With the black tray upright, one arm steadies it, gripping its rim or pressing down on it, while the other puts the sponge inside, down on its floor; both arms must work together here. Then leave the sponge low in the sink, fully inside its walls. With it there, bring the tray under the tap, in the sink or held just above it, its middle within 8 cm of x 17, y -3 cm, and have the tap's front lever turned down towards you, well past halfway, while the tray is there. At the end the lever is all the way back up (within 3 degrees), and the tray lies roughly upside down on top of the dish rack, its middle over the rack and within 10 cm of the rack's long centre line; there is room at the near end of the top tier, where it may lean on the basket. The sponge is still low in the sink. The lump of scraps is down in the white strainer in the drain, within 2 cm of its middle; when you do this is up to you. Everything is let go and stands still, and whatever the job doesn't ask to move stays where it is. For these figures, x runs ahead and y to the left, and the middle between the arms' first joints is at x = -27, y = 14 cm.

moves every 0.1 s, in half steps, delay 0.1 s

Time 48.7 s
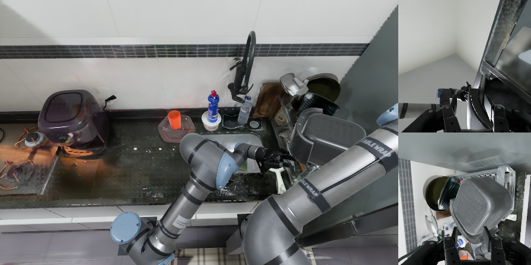C556 R649629339498578562503562422047 L607707354558442442575510565050

L407508517505500504500
L434502512
L456500507
L476498504
L487498503
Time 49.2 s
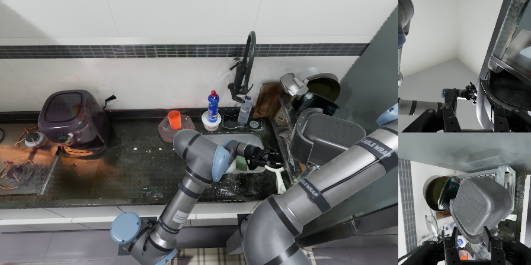C556 R649629339498578562503562422047 L597708356559444441575510565050

L493496501
L496496503
L497496501
hold
hold
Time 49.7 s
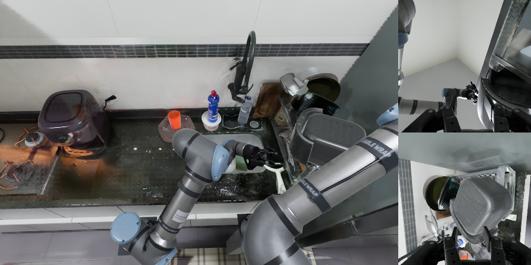C556 R649629339498578562503562422047 L596708357559444441575510565050

hold
hold
hold
hold
hold
